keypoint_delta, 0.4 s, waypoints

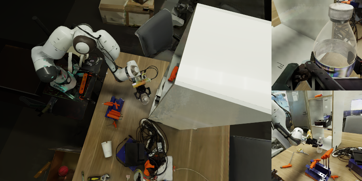R 80 1139 271, 37 41 -83, -92 8 -37, 56. Camera 1271, 0 95 30, 100 0 0

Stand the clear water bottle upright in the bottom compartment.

R508483496470495486545491515
